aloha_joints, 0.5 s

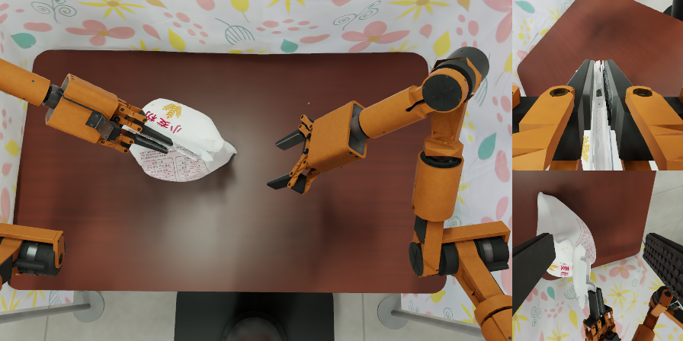R joints 138 -97 -95 -88 46 127 145, 377 -29 289, -9 58 -81, -96 18 23, 71. L joints -115 -86 99 -107 -66 115 93, 418 178 272, -16 -73 -66, -71 55 -44, 9. Camera 180 2 1048, 24 1 -97, 2 -100 0
[-2.003, -1.506, 1.722, -1.869, -1.149, 2.016, 1.618, 0.12, 2.411, -1.688, -1.665, -1.542, 0.803, 2.209, 2.533, 0.98]

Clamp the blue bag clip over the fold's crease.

[-2.001, -1.513, 1.714, -1.860, -1.130, 2.016, 1.639, 0.00, 2.411, -1.688, -1.665, -1.542, 0.803, 2.209, 2.533, 1.00]
